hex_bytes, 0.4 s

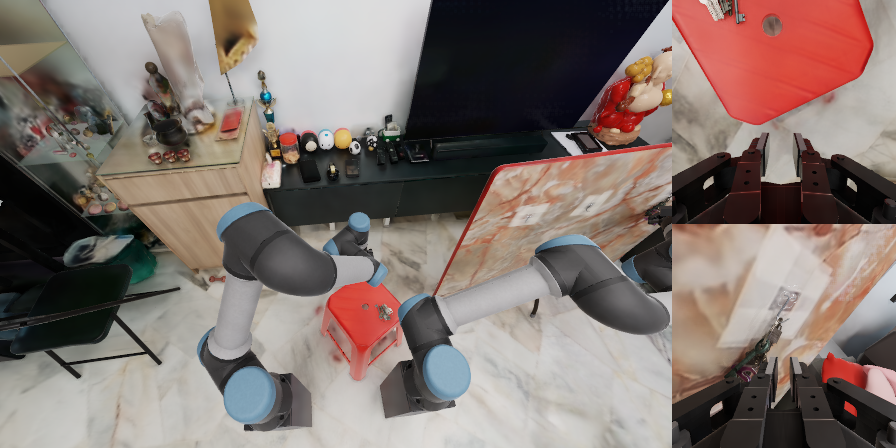R 1142 714 588, 64 26 72, 71 -56 -43, 12. L 63 1002 568, 0 100 0, -99 0 -16, 22. Camera 1173, -2 79 62, 100 3 0

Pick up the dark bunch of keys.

7846EC4587F78188D9DCF93B75B8F0800800800BDD
